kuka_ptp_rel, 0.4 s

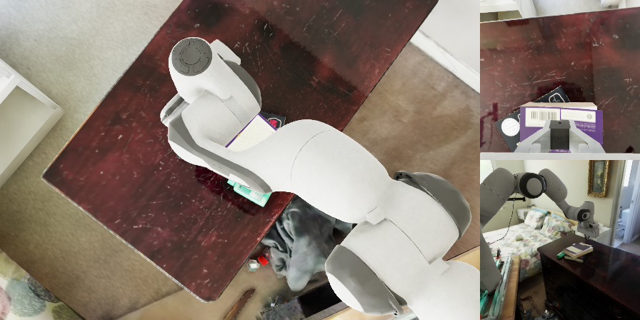R joints 13 48 6 -85 -7 133 44, 681 218 110, 0 0 -100, 38 -92 0, 0. Camera 375 269 1340, 12 -5 -99, -41 -91 0

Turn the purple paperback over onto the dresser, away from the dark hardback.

PTP_REL {A1 0.93, A2 9.41, A3 -0.50, A4 9.74, A5 -0.19, A6 -0.47, A7 -0.04}
